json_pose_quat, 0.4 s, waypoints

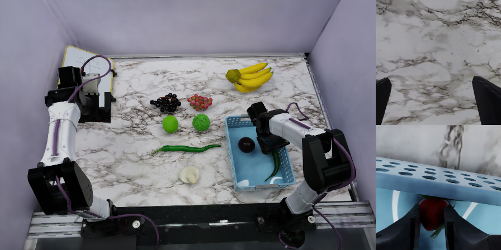R 271 -287 24, 11 -49 -86, -98 -22 1, 25. L 333 355 173, 46 -2 -89, -3 -100 1, 89. Camera -145 47 964, 49 -2 -87, -3 -100 0
{"right": {"position": [0.271, -0.287, 0.024], "rotation": [0.165, 0.754, -0.602, 0.202], "gripper": 0.025}, "left": {"position": [0.333, 0.355, 0.173], "rotation": [0.007, 0.972, -0.012, 0.234], "gripper": 0.089}}

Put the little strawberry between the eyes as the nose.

{"right": {"position": [0.270, -0.287, 0.044], "gripper": 0.000}, "left": {"rotation": [0.007, 0.972, -0.013, 0.234]}}
